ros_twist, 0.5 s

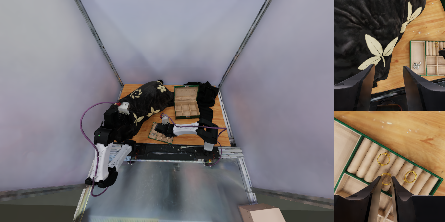R 180 32 42, 65 17 -74, 27 -96 2, 18. L 162 268 288, 80 -20 -56, -23 -97 1, 45. Camera -174 -5 949, 51 3 -86, 3 -100 -2

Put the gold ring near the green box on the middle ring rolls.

right_twist: {linear: {x: 0.000, y: -0.001, z: 0.005}, angular: {x: 0.01, y: 0.00, z: -0.01}}
right_gripper: {position: 0.032}
left_twist: {linear: {x: 0.000, y: 0.000, z: 0.000}, angular: {x: 0.00, y: 0.00, z: 0.00}}
left_gripper: {position: 0.045}
